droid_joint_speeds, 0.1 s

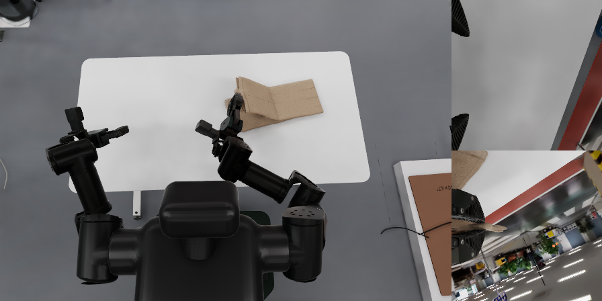R joints -29 -20 61 -101 1 64 -46, 575 -110 135, 97 -18 -14, 5 -45 89, 9. L joints -11 14 22 -114 -12 88 -57, 468 337 93, 61 -38 -70, -6 -90 43, 94. Camera -22 -47 1281, 31 -2 -95, -2 -100 1

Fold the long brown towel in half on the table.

[0.00, 0.07, 0.05, 0.13, 0.02, -0.04, -0.04, 1.00, 0.00, 0.00, 0.00, 0.00, 0.00, 0.00, 0.00, 0.00]
